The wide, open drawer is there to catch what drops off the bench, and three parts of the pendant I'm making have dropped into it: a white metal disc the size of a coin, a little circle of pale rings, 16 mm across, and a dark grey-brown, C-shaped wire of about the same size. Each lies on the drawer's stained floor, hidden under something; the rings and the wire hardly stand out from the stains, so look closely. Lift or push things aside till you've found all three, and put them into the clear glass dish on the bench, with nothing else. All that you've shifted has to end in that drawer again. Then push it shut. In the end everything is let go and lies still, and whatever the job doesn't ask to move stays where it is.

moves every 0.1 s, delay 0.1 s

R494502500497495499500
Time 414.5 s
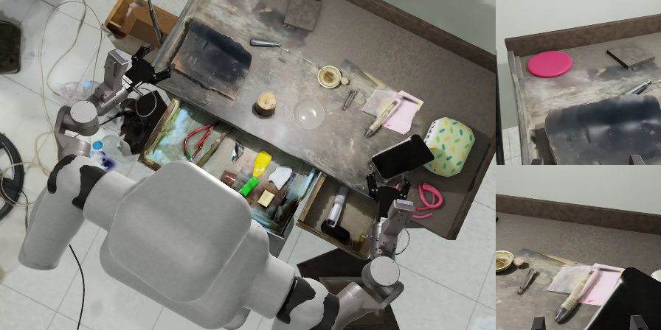C582 R595776284521527594598499479071e524754165 L448778362566528569572502431071e388752235

R488505499494490498500
R478509497487480495500
R470513496482472493500
R468513496481469492500
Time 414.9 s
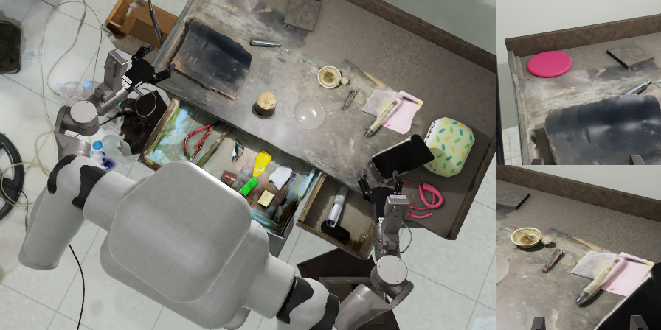C582 R586780283497542591599492507071e535750162 L448778362566528569572502431071e388752235

R467514496480468492500
R467514496480468492500
R468512497481468492500
R468513497481468492500
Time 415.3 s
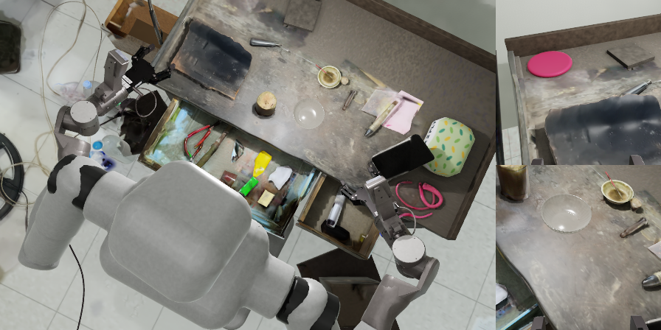C582 R571786281466567566585491552071e561740164 L448778362566528569572502431071e388752235

R469513497481467492500
R471513497486467489500e566456542
R474512498492467486500e549466542
R474513496497466484494
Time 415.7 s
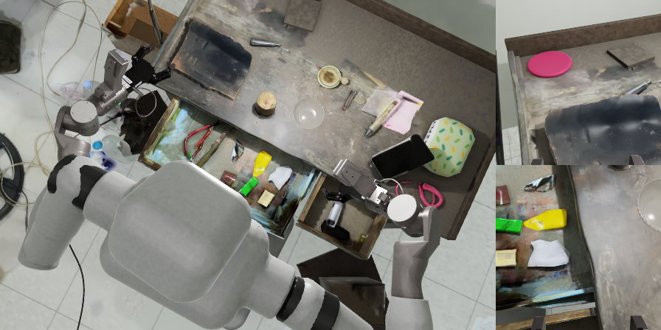C582 R558793278454583530550497586071e583730177 L448778362566528569572502431071e388752235

R473510500502465485494
R469508502504465486492
R468509502504465486495e505516534
R468510502504465487493e509507538
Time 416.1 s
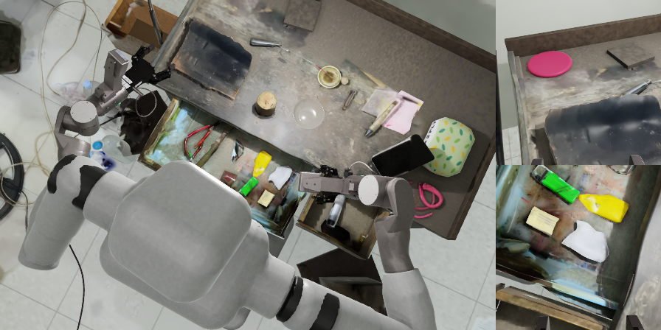C582 R547798277464593511500489599062e589732191 L448778362566528569572502431071e388752235

R471511501504465486495
R471511500503465485493
R470511500503464485495e514485557
R475512501504463485494
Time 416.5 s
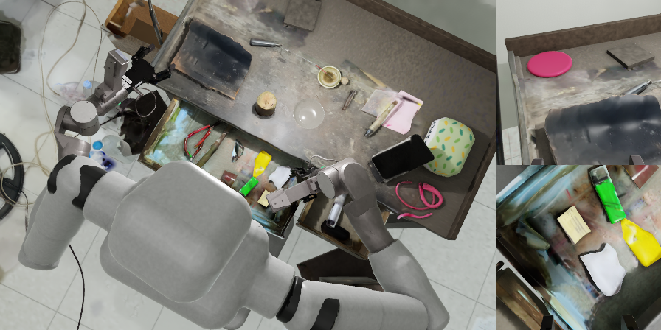C582 R535804276481598500451490586054e592732209 L448778362566528569572502431071e388752235

R477514500504464485500
R474523497502472488495e494495555
R472532495501478491500e486506548
R474546491500488495500
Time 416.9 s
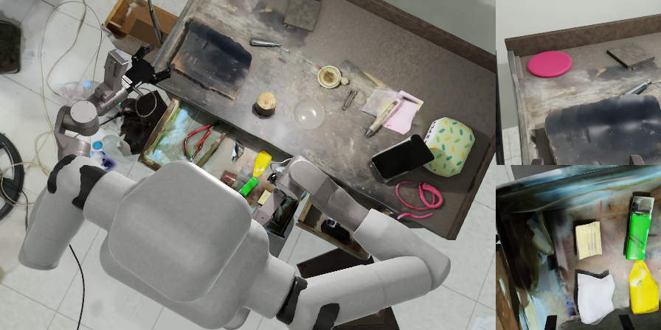C582 R525814275499600500419499558049e591732228 L448778362566528569572502431071e388752235

R474556487500495499500
R481547485
R487534487e489508514
R494516495e495499513
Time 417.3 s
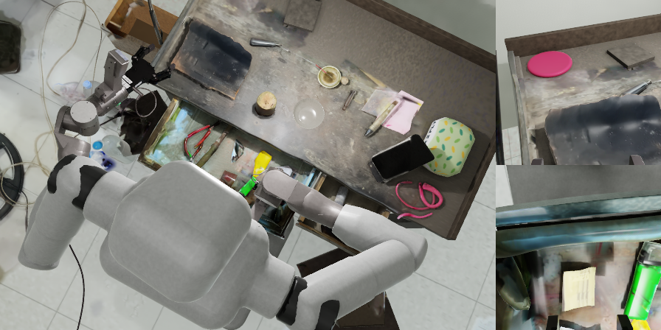C582 R517832271499600500417499555048e586738235 L448778362566528569572502431071e388752235

R501505499
hold
hold
hold
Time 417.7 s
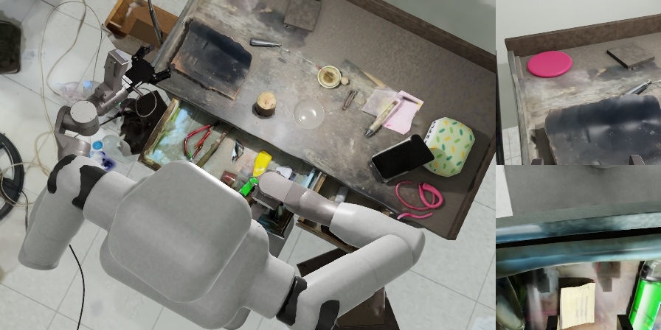C582 R517833271500600500416500555048e585737237 L448778362566528569572502431071e388752235

hold
R502502499
R503504497
R505505496
R504505495e502492507
R503507495e501492511
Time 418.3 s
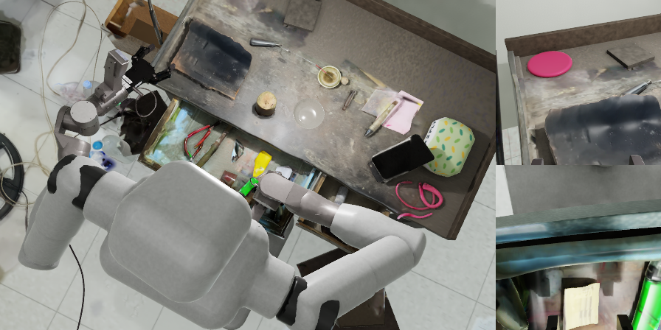C582 R518835269499600500417499555048e585737237 L448778362566528569572502431071e388752235

R503507500
R502506500
R500505500
R499504499e498497508
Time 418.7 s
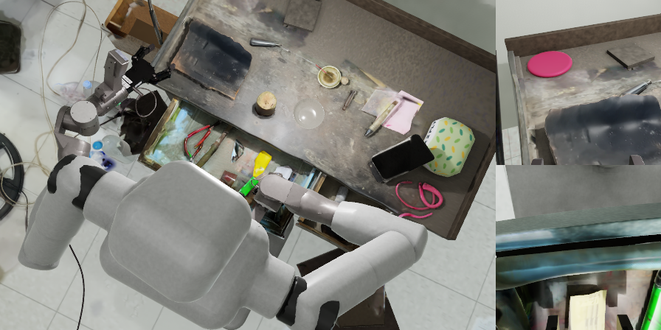C582 R519837270500600501416499555048e585735239 L448778362566528569572502431071e388752235

R499504498e498496509
R501503501
R501504500
R500504500
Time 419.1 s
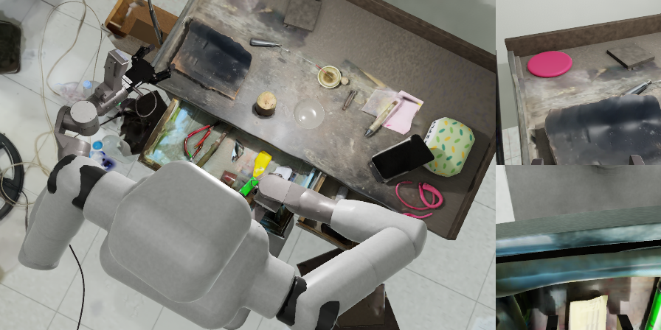C582 R518838270500600500416499555048e585734241 L448778362566528569572502431071e388752235

R500504499
R499504498e498497508
R499504498e498496509
R501503501
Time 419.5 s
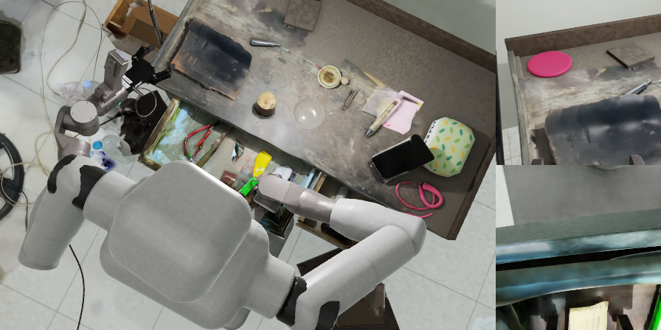C582 R518840269499600500416499555048e584734243 L448778362566528569572502431071e388752235

R501503501
R500503500
R500504499
R499504498
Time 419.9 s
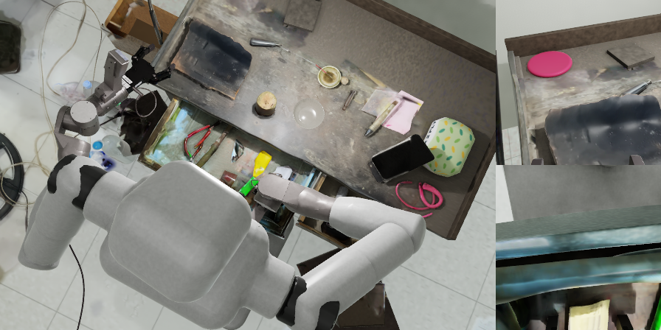C582 R519841270500600501416499555048e584734244 L448778362566528569572502431071e388752235

R499504498
R500500500
hold
R500499500
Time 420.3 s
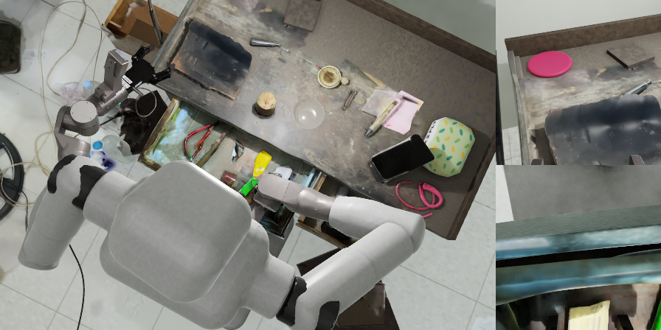C582 R519841270500600500416500555048e584734244 L448778362566528569572502431071e388752235

hold
R500501500
hold
R500501499500500500460
R500501500500500500460
R500501499500500500464
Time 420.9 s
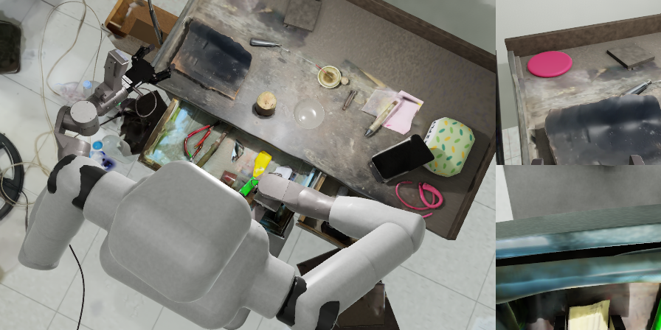C582 R519841270500600501416500555032e584734244 L448778362566528569572502431071e388752235

R500501499500500500469
R500501499500500500469
R500501499500500500469
R500479499
R500458499
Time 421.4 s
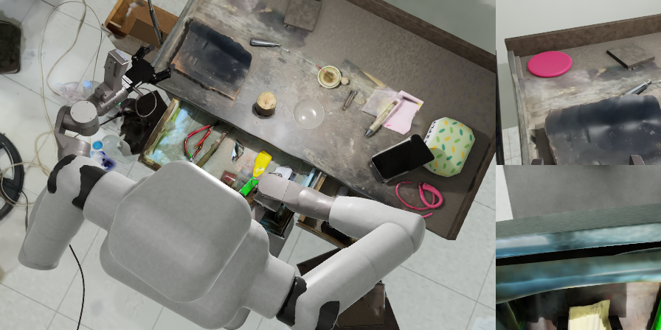C582 R519839269500600500416500555032e585733244 L448778362566528569572502431071e388752235

R499468503
R500489504
hold
hold
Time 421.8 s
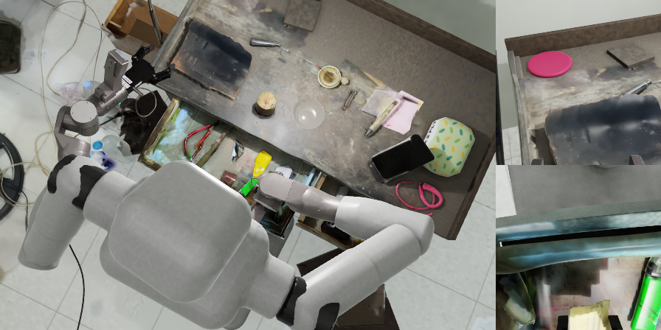C582 R519831270500600501416500555032e586730244 L448778362566528569572502431071e388752235

hold
R495500508
R490501515
R477502530
R468504540e468506539
R464504545e463504541
